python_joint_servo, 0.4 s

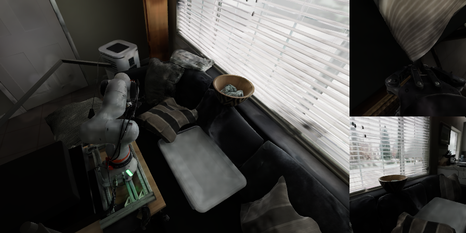R joints 65 78 10 -71 -18 122 -67, 178 534 91, -8 -43 -90, -51 -76 40, 20. Camera 38 -546 1257, 33 60 -73, 88 -48 0
arm.servo_j([1.130, 1.355, 0.171, -1.238, -0.306, 2.123, -1.161])
arm.gripper.move(0.020)

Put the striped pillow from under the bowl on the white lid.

arm.servo_j([1.126, 1.348, 0.174, -1.251, -0.305, 2.127, -1.165])
arm.gripper.move(0.000)
